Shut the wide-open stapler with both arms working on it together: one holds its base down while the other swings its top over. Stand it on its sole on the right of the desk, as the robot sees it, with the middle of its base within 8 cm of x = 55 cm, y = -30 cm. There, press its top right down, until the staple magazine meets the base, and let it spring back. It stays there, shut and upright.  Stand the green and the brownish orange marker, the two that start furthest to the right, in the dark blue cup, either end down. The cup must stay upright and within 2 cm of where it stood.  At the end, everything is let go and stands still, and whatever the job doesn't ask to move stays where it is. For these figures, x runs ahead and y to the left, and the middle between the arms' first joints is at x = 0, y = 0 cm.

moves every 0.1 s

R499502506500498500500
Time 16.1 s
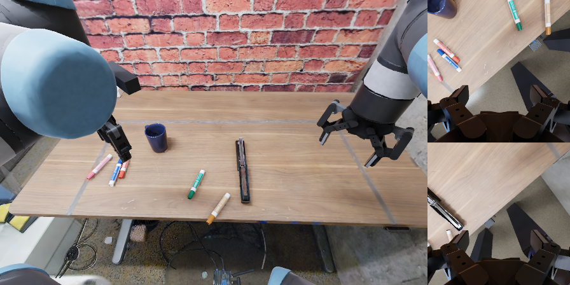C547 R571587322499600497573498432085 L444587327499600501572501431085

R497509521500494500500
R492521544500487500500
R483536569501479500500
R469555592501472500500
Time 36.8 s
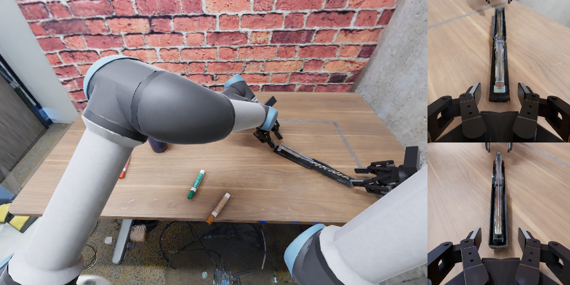C547 R620647348440565546560500580052 L564650390561564454440500420052

R496506502 L502504498
R496506502 L501505498
R496505502 L501505498
R496505501 L501505498
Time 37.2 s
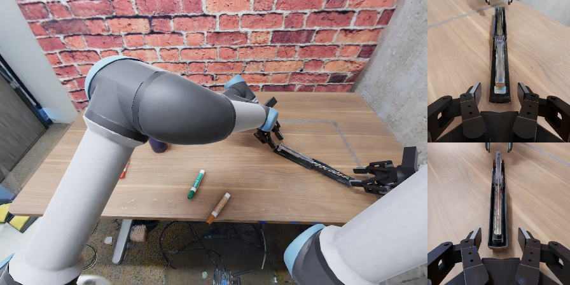C547 R619648349440565546560500580052 L564650390561564454440500420051

R496505501 L501505498
R496505501 L501505497
R496505501 L501505497
R496505501 L501505497
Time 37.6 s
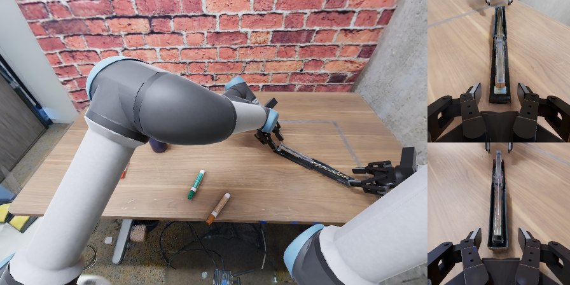C547 R619649349440565546560500580052 L565651390561564454440500420051

R496505501 L501505497
R496505501 L501505498
R496505501 L501505498
R496505501 L501505498
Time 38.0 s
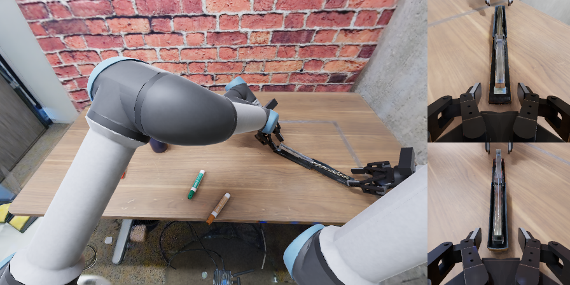C547 R619650349440565546560500580052 L565652389561564454440500420051

R496506501 L501505498
R496506501 L501505497
R496505501 L501505497
R496505501 L501505497
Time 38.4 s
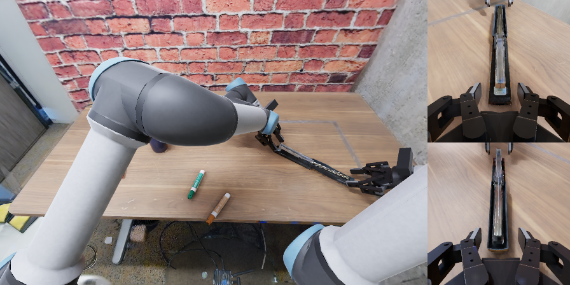C547 R618651350440565546560500580052 L565652389561564454440500420051

R496505501 L501505498
R496505501 L501505498
R496505501 L501505498
R496505501 L501505498
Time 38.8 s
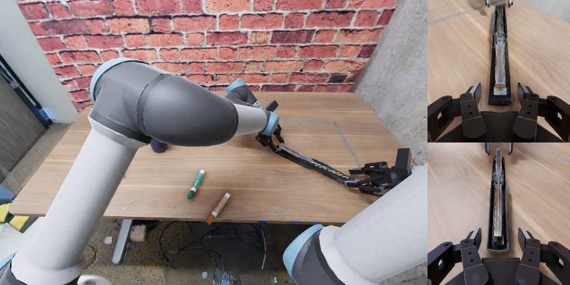C547 R618651350440565546560500580052 L566653389561564454440500420051

R496505501 L501505497
R496505501 L501505497
R496506501 L501505497
R496506501 L501505497
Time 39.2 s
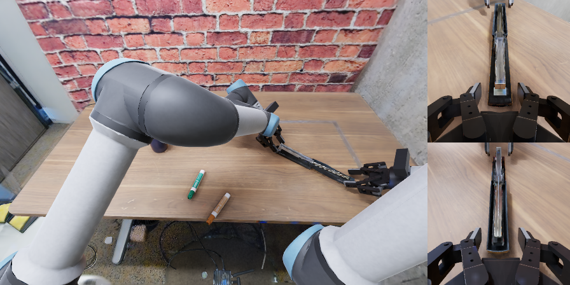C547 R617652350440565546560500580052 L566654388561564454440500420051

R496506501 L501505498
R496505501 L500504498
R497505501 L500505498
R497505500 L500505498
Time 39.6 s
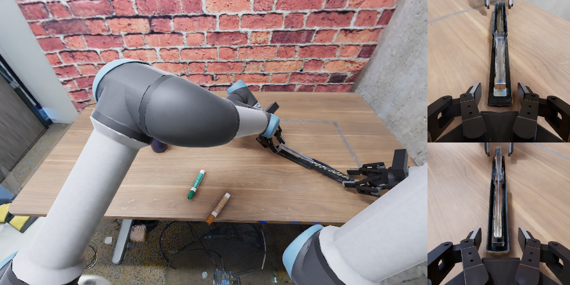C547 R617653351440565546560500580052 L567655388561564454440500420051

R497505500 L500505498
R497505500 L499505499
R498505500 L499505499
R498505500 L499505499
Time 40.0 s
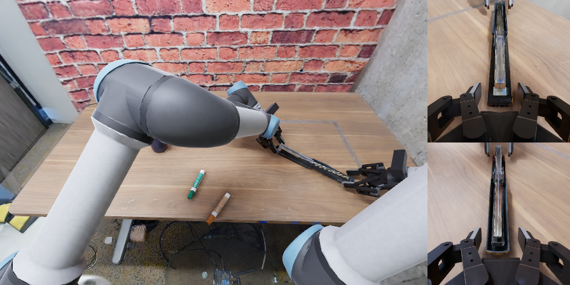C547 R617654351440565546560500580052 L567655388561564454440500420051

R498505500 L499505499
R498506500 L499505499
R498505499 L499505499
R498505499 L499505499
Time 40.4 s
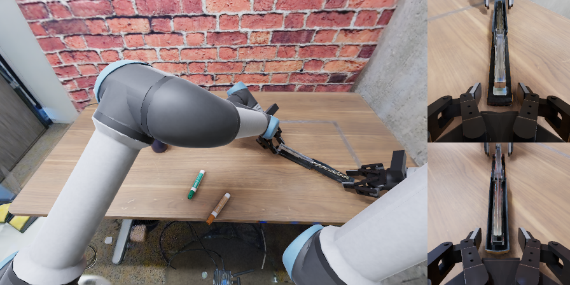C547 R617654351440565546560500580052 L567656388561564454440500420051

R497505499 L499506499
R498505499 L499505499
R498506500 L499506499
R498506500 L499506499
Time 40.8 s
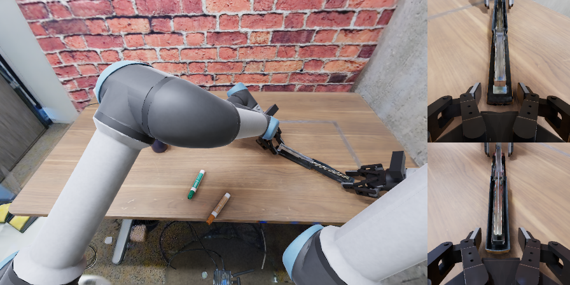C547 R617655351440565546560500580052 L567657388561564454440500420051

R498506500 L499505499
R498506499 L499505499
R498505499 L499505499
R500500500 L500500500
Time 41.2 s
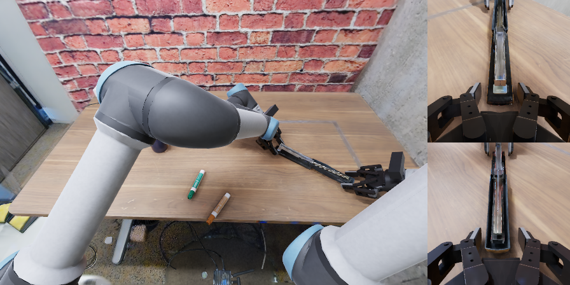C547 R617656351440565546560500580052 L567657388561564454440501420051

R500500500
L499499500
hold
L499499500
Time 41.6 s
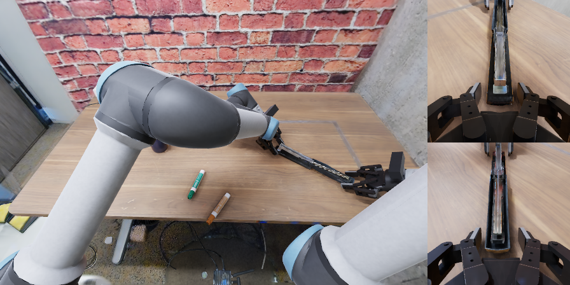C547 R617656351439565546560500580052 L567657388561564454440500420051

L499497500
L500496500
L500495500
L500495500
R500500500500500499460 L500495501
R500500500500500499460 L500495501
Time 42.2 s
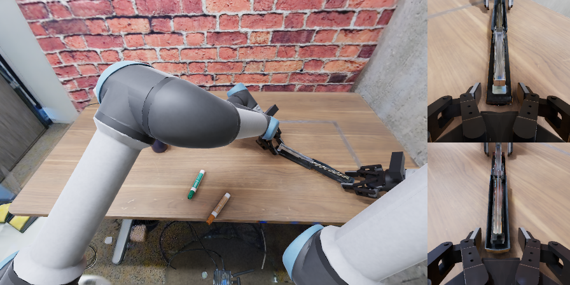C547 R617656351439565546560500580052 L567657388561564453440499420051

R500500500500500499460 L500495501501500499460
L500495501501500499460
R499500499500500500460 L500496501501500499460
R499499499500500500471 L500498500
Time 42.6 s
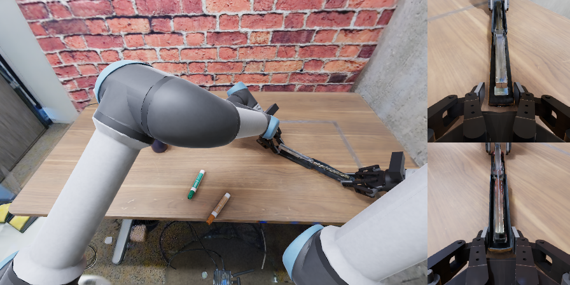C547 R617656351440565546560500580029 L567656388561564454440500420038

R499499500500500500471 L499499500500500500460
R499499500500500500471 L499500500500500500465
L500500500500500500465
L500501500500500500465
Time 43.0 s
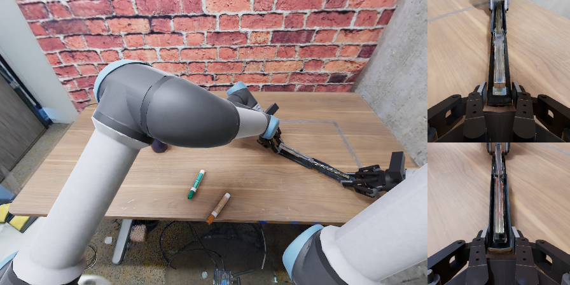C547 R617656351440565546561499580029 L567656388561564454440501420035

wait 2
R500496500498500498490 L500503500
R500492500496500497490 L500504500
R499487500493500493490 L500504500
R499483501491500490490 L500504500
R499481501490500488490 L500504500
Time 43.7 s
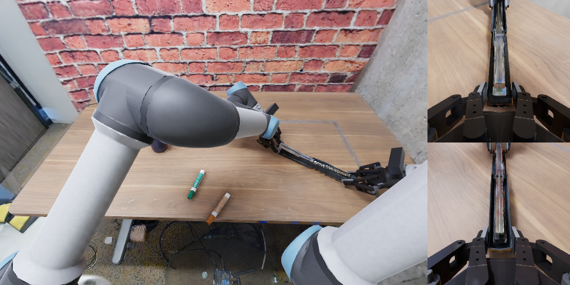C547 R617653351443570543560500580029 L567656388562564454440501420035

R498480502490500487490 L500504499
R497479502489500486490 L500504499
R496478503489500485490 L500504499
R496482503491500488490 L500504499
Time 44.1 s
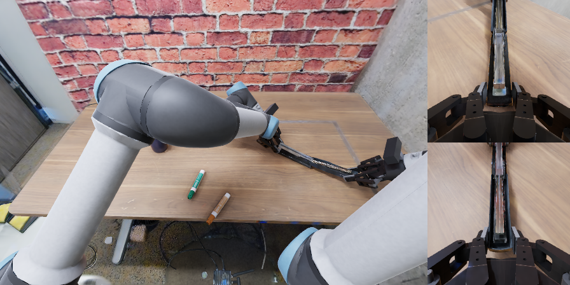C547 R616648351452580536561501580029 L566656388562564454440501420035

R495482504491500488490 L500504499
R494482505491500488490 L501504499
R493481506490500487490 L501504499
R494482506491500488490 L501504498
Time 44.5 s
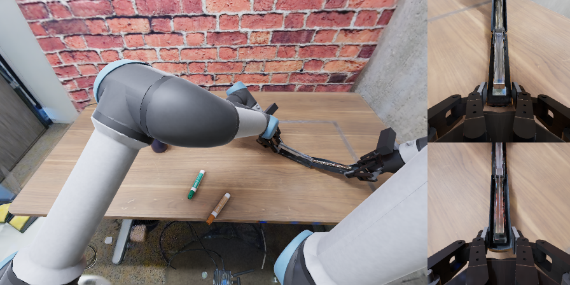C547 R615644352460587530561501579029 L566656389562564454440501420035

R492481507493500491490 L501504498
R490481508496500494490 L502504498
R489480509498499497490 L502504498
R489482509 L502504498
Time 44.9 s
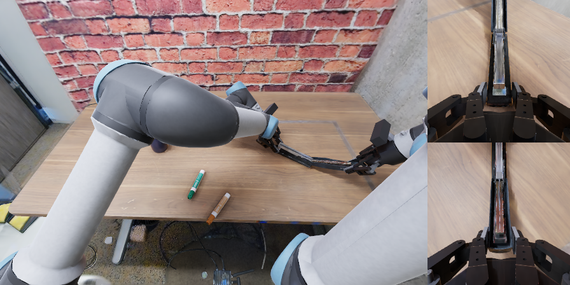C547 R614640353466591525561500579029 L566656389562564455440501420035

R487483510 L502504497
R486483511 L502504497
R485483512 L502504497
R485483513 L502504497
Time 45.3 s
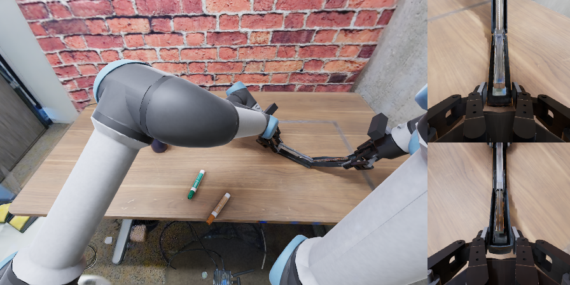C547 R611636355466591525560501580029 L566656389562564455440501420035

R484484514 L502504497
R483486514 L502504497
R482487515 L502504497
R481487515 L502503497
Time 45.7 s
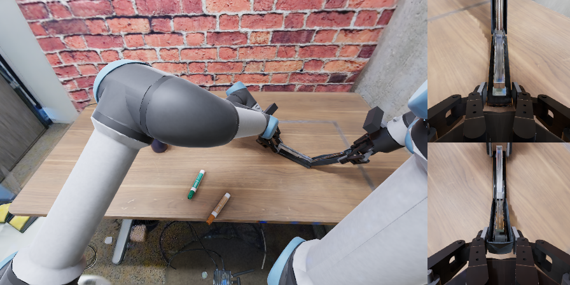C547 R607632358467591525560500580029 L566656389562564455440501420035

R484490513 L502503497
R483492513 L502503497
R483494514 L502504497
R481495515 L502503497
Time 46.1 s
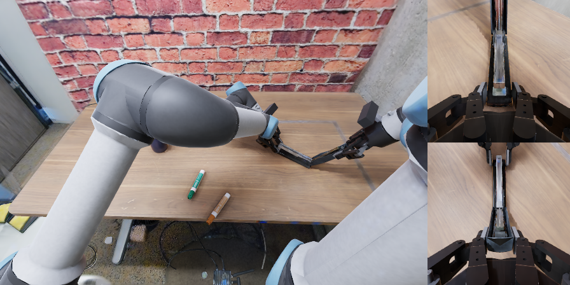C547 R604630361467591525560500580029 L566656389562564455440501420035

R480495516 L502503497
R482497514 L502504497
R481499514 L502504497
R481501514 L502504497
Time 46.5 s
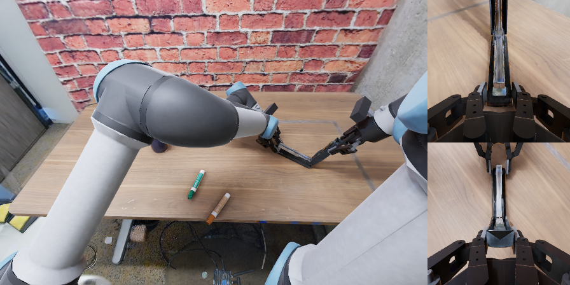C547 R599628364467591525560500580029 L566656389562564455440501420035

R480502515 L502504497
R480503515 L502504497
R483504513 L502504497
R483506513 L502504497
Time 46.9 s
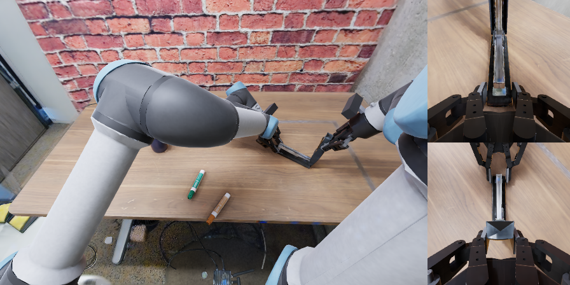C547 R595628368467591526560500580029 L566656389562564455440501420035

R483508513 L502504497
R482509513 L502504497
R482510514 L502504497
R485510512 L502504497
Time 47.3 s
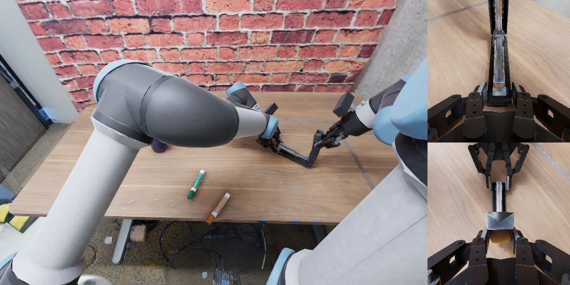C547 R590629371466591526560499580029 L566656389562564455440501420035

R485512511 L502504497
R486513511 L502504498
R485515512 L501503498
R485515512 L500503499
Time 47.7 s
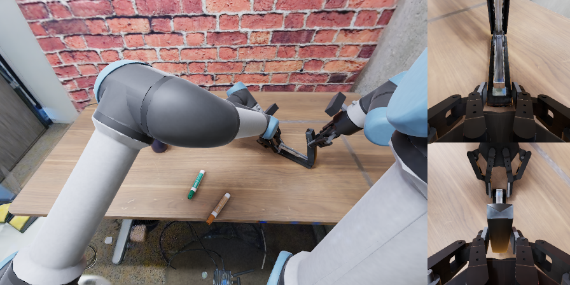C547 R586631374466591526560500580029 L567656388562564454440501420035

R487514511 L500503499
R488515510 L499503500
R488517510 L499503500
R488518510 L499503500
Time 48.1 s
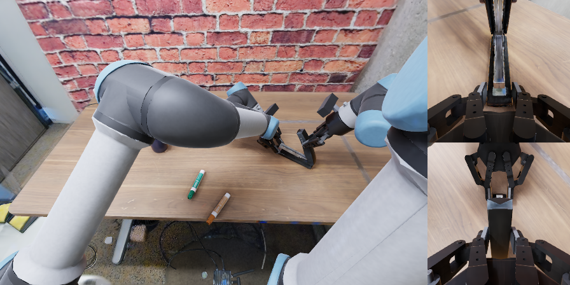C547 R583634376466591526560500580029 L567656388562564454439501420035

R488520510 L499503500
R491516508 L499503500
R491518508 L499503500
R492519507 L498503500
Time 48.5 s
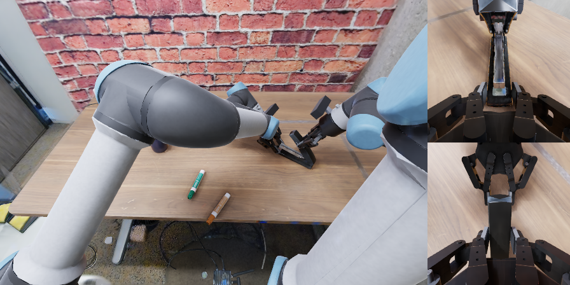C547 R580638378466591525560500580029 L567656388562564454439501420035

R492521507 L498503500
R493520507 L498503500
R493521506 L498503500
R494523506 L498503500
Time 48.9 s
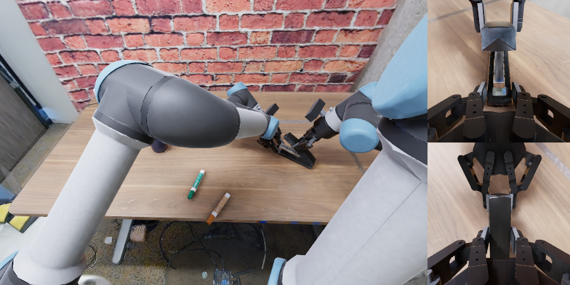C547 R578642380466591525560500580029 L567656388562564454439501420035

R495522505 L498503500
R496523504 L498503500
R496523504 L498503500
R497521503 L498503500
